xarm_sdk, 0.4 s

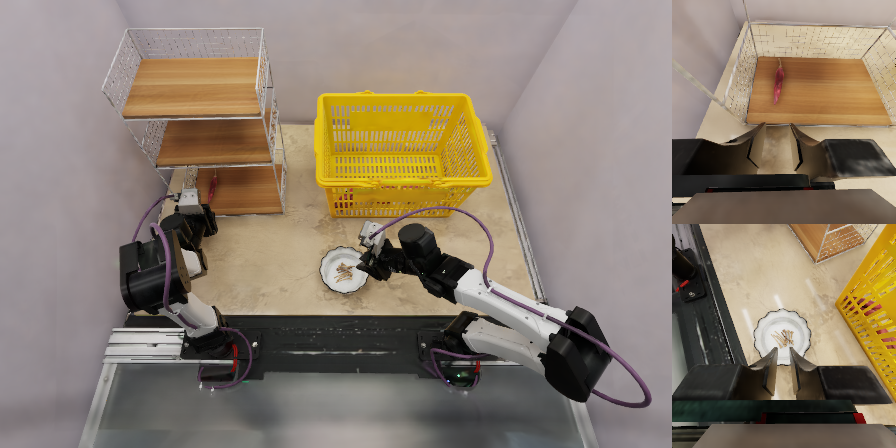R 184 -55 126, 33 80 -49, 92 -38 0, 21. L 365 400 54, 95 6 -30, 7 -100 2, 37. Camera -162 17 957, 48 -1 -88, 0 -100 1
right.set_servo_cartesian([184.5, -54.9, 125.5, -179.6, -60.5, 67.1])
right.set_gripper_position(213)
left.set_servo_cartesian([365.3, 399.7, 54.3, 176.1, -72.3, 8.0])
left.set_gripper_position(367)

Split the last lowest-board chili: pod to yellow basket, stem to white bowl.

right.set_servo_cartesian([184.5, -55.0, 125.5, -179.5, -60.4, 67.2])
right.set_gripper_position(220)
left.set_servo_cartesian([428.8, 406.8, 48.0, 177.5, -72.2, 6.7])
left.set_gripper_position(365)
